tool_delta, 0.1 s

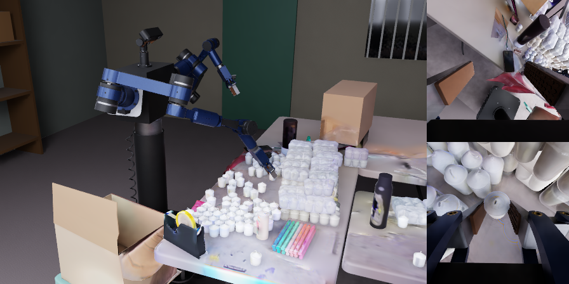R 282 810 1777, 53 81 24, 41 1 -91, 35. L 137 549 2318, 52 83 -19, 16 -31 -94, 75. Camera 847, 0 34 94, 100 0 0

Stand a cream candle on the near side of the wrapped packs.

R497500505501500499491
